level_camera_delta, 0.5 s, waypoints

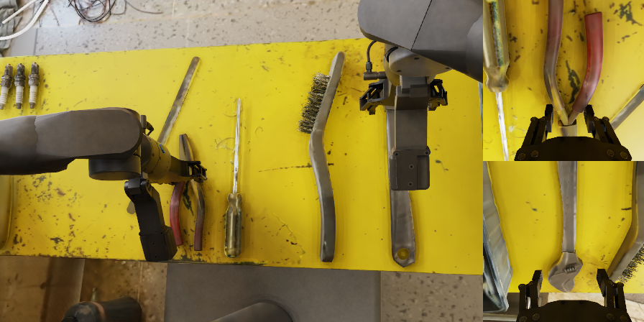R 59 725 207, 0 100 0, -100 0 0, 71. L -285 823 132, 0 100 0, -100 0 -6, 40. Camera 843, -22 96 18, 97 22 0

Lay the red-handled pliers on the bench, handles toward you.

R501500499499500500501 L500501499500502500517
